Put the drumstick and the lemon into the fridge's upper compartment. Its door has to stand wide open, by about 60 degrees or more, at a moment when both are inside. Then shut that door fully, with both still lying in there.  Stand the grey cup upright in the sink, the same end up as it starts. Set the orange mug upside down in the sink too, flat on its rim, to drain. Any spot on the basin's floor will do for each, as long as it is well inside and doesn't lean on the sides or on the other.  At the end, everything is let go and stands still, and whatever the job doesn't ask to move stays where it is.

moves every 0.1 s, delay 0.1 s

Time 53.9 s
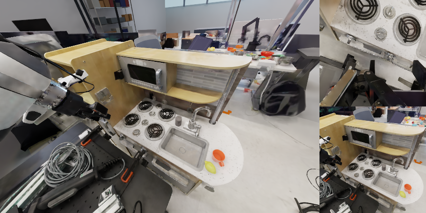C543 R435582324530590531595473485061e446445226

hold
hold
hold
R502501499
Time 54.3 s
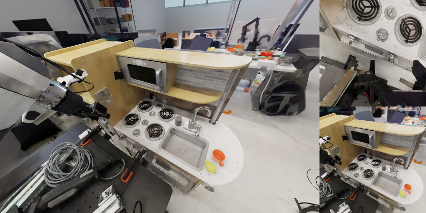C543 R435582324529590531595474485061e446445226

R502501499
R502501499
R501501499
hold
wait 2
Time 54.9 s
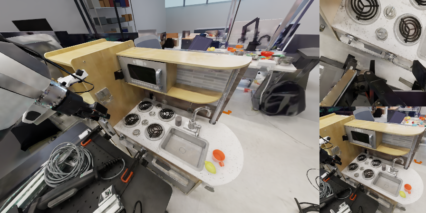C543 R435582324530590531595474485061e447445226

hold
R500500501500501500500e501501500
R502501501500503502500e502502501
R505503502500507504500e504503502
R508505503499512507500e507504504
R511506507499516509500e509506507
R514507510499521512500e511508510
